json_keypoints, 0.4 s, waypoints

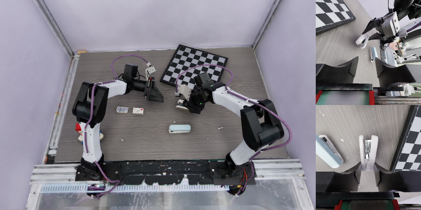R 301 -150 52, 23 44 -87, 95 -32 9, 39. L 337 3 100, -16 -97 -19, -71 -2 71, 55. Camera -176 -5 948, 48 3 -87, -1 -100 -4
{"right": {"points": [274.1, -202.7, 155.6, 273.5, -140.4, 49.0, 329.1, -158.9, 54.0]}, "left": {"points": [356.3, 119.5, 122.1, 310.0, 2.7, 126.3, 363.2, 3.9, 73.2]}}

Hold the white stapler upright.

{"right": {"points": [253.2, -188.4, 173.4, 297.7, -133.4, 73.5, 338.0, -139.1, 100.1]}, "left": {"points": [347.3, 102.2, 115.0, 300.7, -14.7, 119.6, 354.0, -13.2, 65.1]}}
